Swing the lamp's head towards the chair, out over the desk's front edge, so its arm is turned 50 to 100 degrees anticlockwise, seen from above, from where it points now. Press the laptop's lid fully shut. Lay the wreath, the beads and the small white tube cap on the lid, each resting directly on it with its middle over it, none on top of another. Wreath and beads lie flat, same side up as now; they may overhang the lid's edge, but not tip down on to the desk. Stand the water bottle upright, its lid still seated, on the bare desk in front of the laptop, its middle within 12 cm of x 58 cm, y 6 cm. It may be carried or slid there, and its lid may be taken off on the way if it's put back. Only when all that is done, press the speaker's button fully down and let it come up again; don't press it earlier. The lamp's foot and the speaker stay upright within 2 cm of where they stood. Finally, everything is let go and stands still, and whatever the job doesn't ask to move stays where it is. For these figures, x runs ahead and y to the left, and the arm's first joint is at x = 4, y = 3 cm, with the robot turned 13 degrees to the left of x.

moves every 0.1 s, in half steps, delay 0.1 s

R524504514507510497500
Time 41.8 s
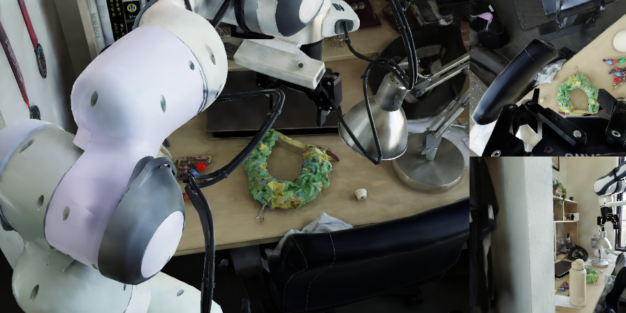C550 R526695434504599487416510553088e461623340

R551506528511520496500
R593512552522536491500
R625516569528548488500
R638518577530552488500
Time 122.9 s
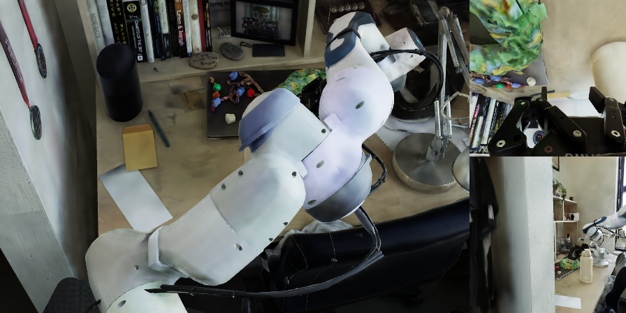C550 R530764503431572506489499401067e524674397

R397444596470566482484
R372438570469572479491
R353438535465574477485
R345442508463576474491
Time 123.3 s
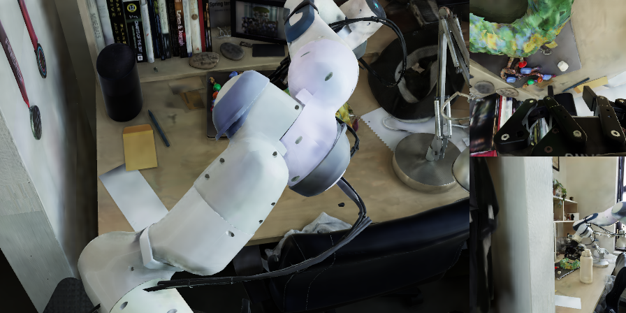C550 R514756523441579517459489409049e514668404

R345450483462578472484
R351456470462580470491
R354458464464580470484
R360460463464580468491
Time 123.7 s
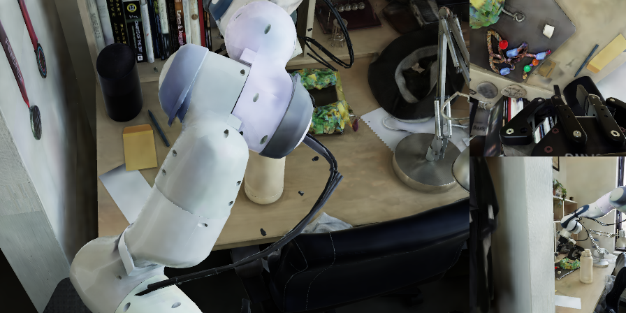C550 R486747528458588520428480433031e497651403

R363460468466580467484
R364460474466580467491
R363460480468578469484
R363462482468578471491
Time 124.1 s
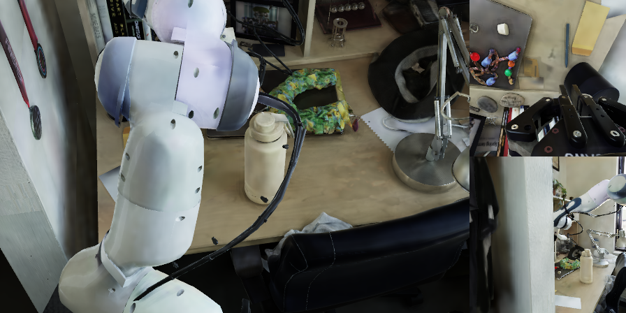C550 R457740527481597515405486473012e476643403

R372468489468574473488
R381474497468572473495
R416506506477554480495
R447542515484536487500
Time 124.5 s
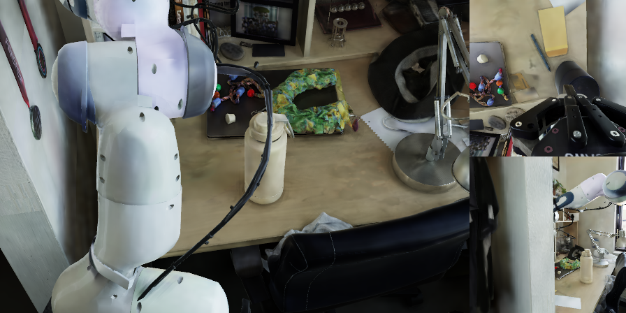C550 R437733524496600506400495504001e465643405

R486552516489522494500
R510546512490514497500
R519528507492508497500
R518514503494506497500
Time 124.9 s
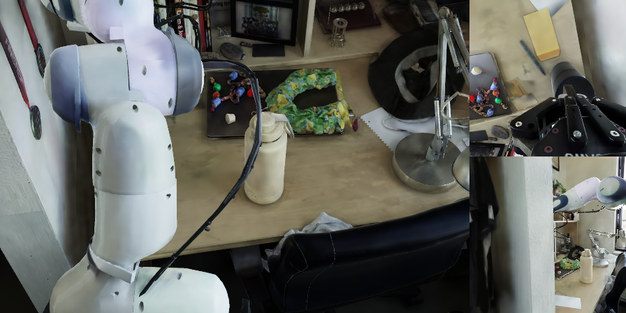C550 R431738526499600502401498515000e460648410

R512508498494504497500
R511508496494504497500
R508510497
R504510499
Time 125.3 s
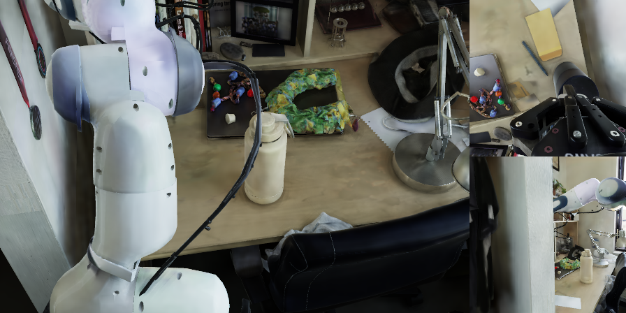C550 R432738526500600500401500516000e461649411

R502508500
hold
hold
hold
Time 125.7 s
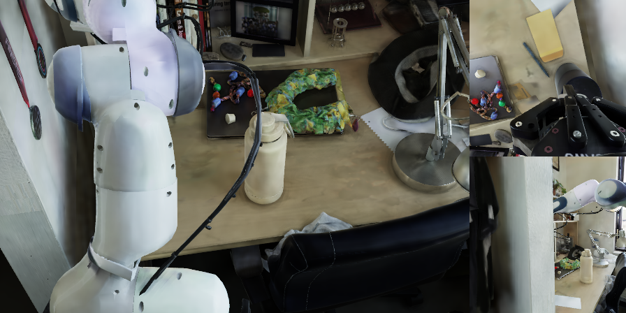C550 R432739526500600499401500517000e460650412

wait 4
R485506518
R472514538
R462532553
R457552562
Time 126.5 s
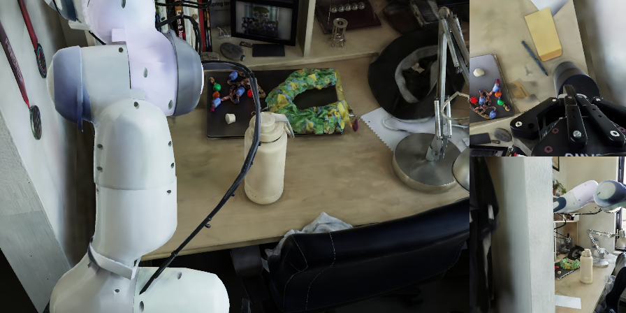C550 R430740529500600500401500517000e459653414

R468570552
R482580540
R494566525
R499546520
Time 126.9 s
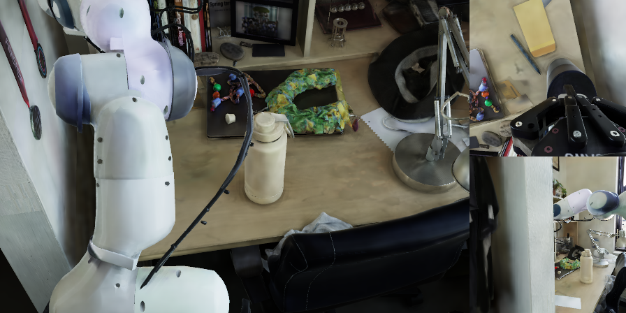C550 R426749533501600498401501516000e457660419

R499528520
R497518518506500501500
R495516518506500501500
R496518516506500501500
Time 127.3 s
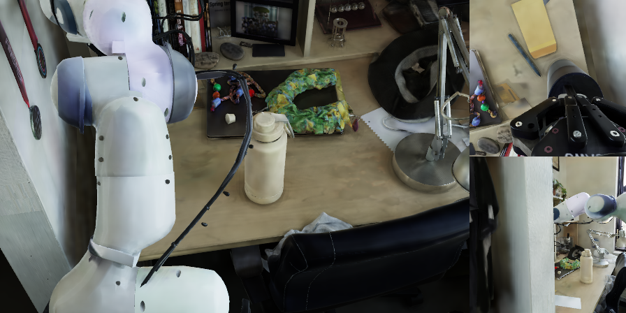C550 R426754533501600497401501517000e457664421

R496522516506500501500
R498524516506500501500
R498524514506500501500
R498526514506500501500
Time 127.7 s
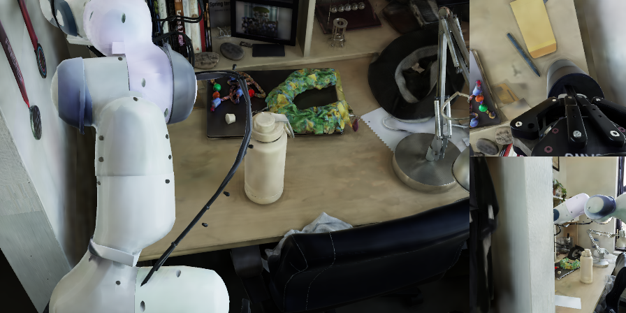C550 R426755534501600497401501516000e457664422

R498526514506500501500
R498526512506500501500
R498526512
R498526512
R498526512
R499526510
R499526508
R499526506
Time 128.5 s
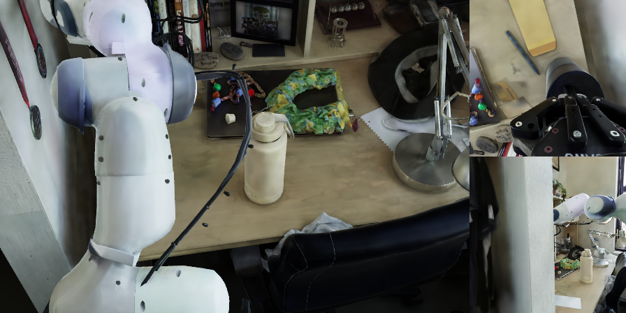C550 R426755535501600499401501516000e456664422

R500526502
R500526502
R500494500
R502464500
R517434480502500500540
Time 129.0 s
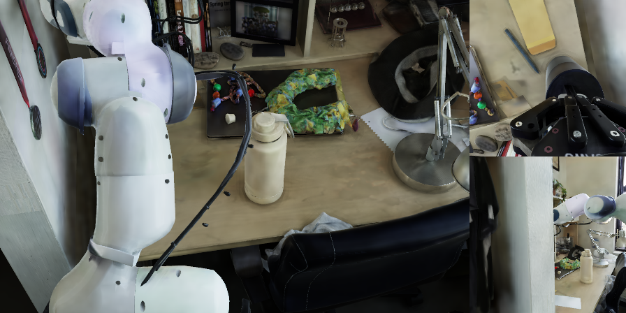C550 R426755535501600499401501516000e457663421

R534406463500500500540
R549404440500500500540
R560412420498500502540
R548438424496498501540
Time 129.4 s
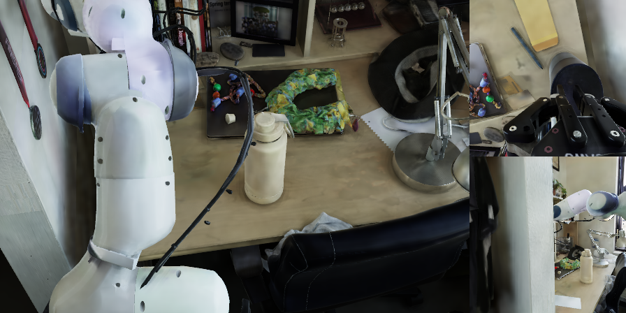C550 R431746534502600502402502518030e458659418

R527460437495498503540
R507476453497496506540
R497484465497494508540
R494484473499496508531
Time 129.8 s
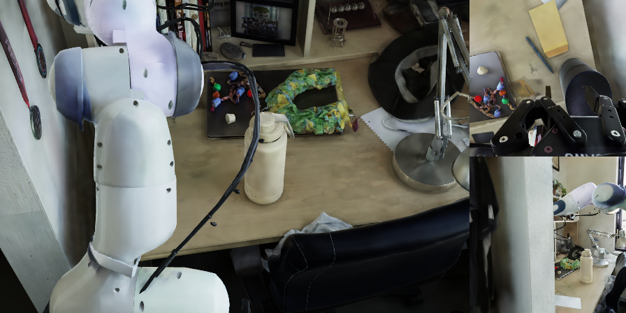C550 R435743529503600500402503519066e460652414

R495482479499496508522
R499480482499496506513
R498484486499496504505
R497492492
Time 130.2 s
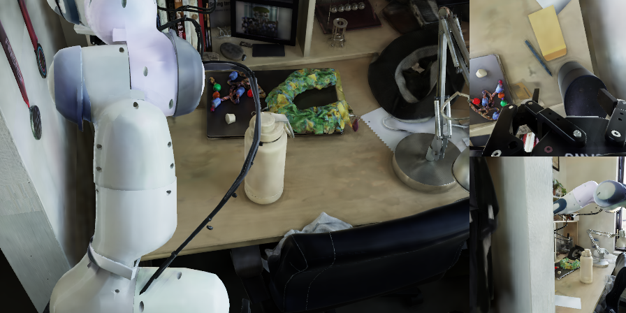C550 R434741527501600500402501518088e461650412

R497500495
R498504502
R497506504
R499502506
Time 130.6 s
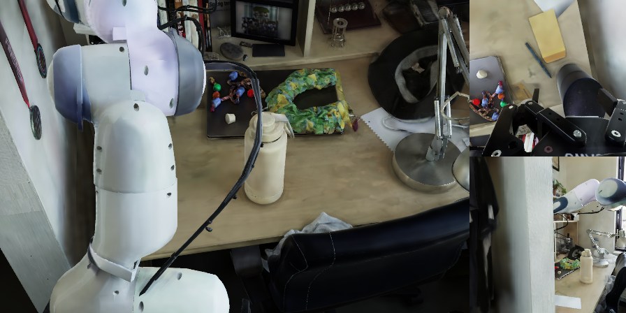C550 R434740525500600500401500516088e461649411

R499502506
R499502506
R499502506
R499502506
R499502506
R499502506
R499502506
R499502506
R499500506
R499500506
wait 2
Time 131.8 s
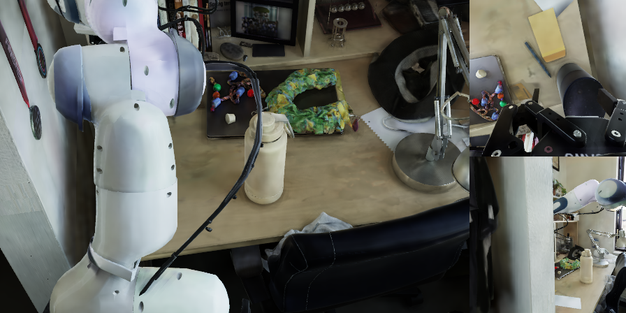C550 R434741526500600500401500517088e461649411

hold
hold
hold
hold
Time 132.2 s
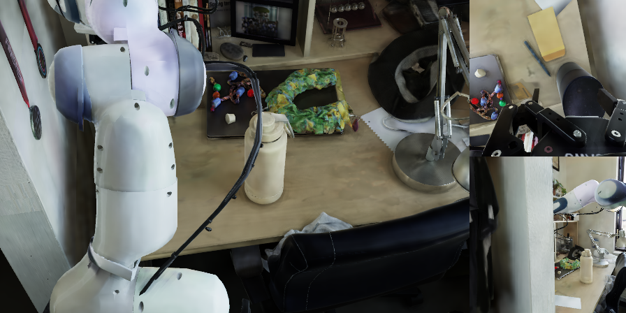C550 R434741526500600500401500517088e461650412

hold
hold
hold
hold
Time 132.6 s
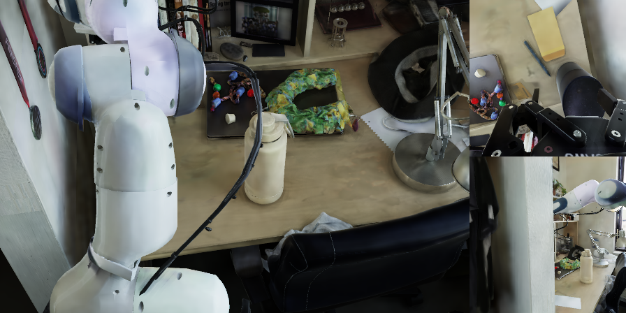C550 R434741526500600500401500517088e461650412

hold
hold
hold
hold
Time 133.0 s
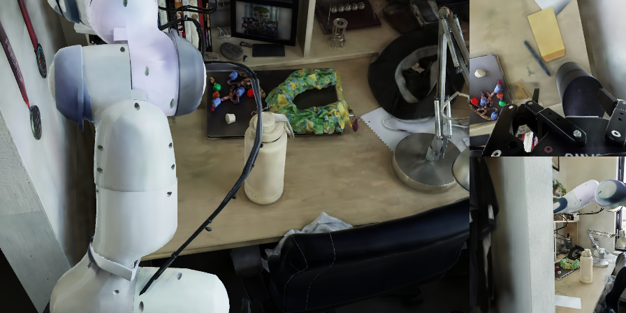C550 R434741526500600500401500517088e461650412

hold
hold
hold
